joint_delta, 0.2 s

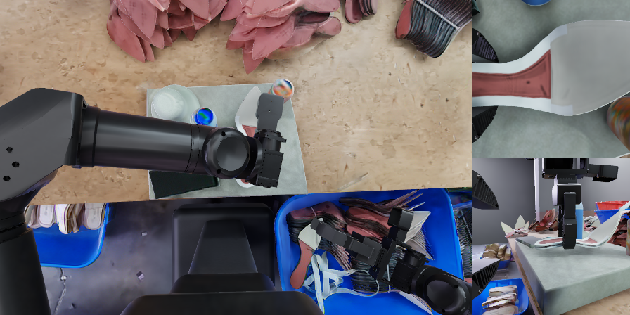R joints 144 -73 -72 -129 -112 3 57, 146 -228 127, 43 90 -13, -5 -12 -99, 59. L joints 81 171 67 -106 175 5 69, 314 -77 75, 2 1 -100, -21 -98 -1, 49. Camera 300 -7 767, 2 -5 -100, -1 -100 5

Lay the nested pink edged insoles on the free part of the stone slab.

R500500500500500500500501 L546496513518474501510496
